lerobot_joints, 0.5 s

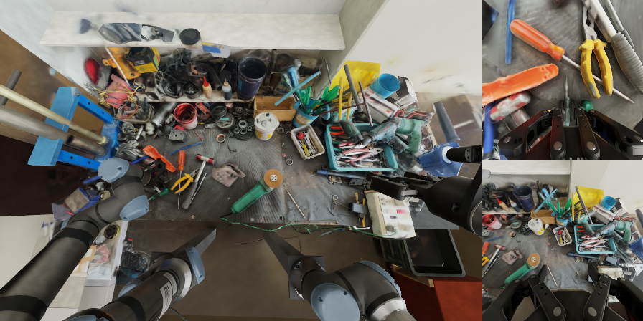R joints -72 -52 -112 -78 82 15, 368 -365 414, 48 0 -88, 1 -100 1, 88. L joints -60 -93 -137 -40 90 84, 392 377 18, 0 0 -100, -82 -58 0, 23. Camera 290 -16 786, 28 1 -96, 2 -100 0
{"right_j1.pos": -71.5, "right_j2.pos": -52.4, "right_j3.pos": -112.2, "right_j4.pos": -78.0, "right_j5.pos": 81.7, "right_j6.pos": 15.0, "right_grip.pos": 100, "left_j1.pos": -59.9, "left_j2.pos": -93.1, "left_j3.pos": -137.0, "left_j4.pos": -39.8, "left_j5.pos": 89.9, "left_j6.pos": 84.4, "left_grip.pos": 27}

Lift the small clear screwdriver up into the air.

{"right_j1.pos": -71.5, "right_j2.pos": -52.4, "right_j3.pos": -112.2, "right_j4.pos": -78.0, "right_j5.pos": 81.7, "right_j6.pos": 15.0, "right_grip.pos": 100, "left_j1.pos": -59.9, "left_j2.pos": -93.3, "left_j3.pos": -137.0, "left_j4.pos": -39.6, "left_j5.pos": 89.9, "left_j6.pos": 83.9, "left_grip.pos": 0}
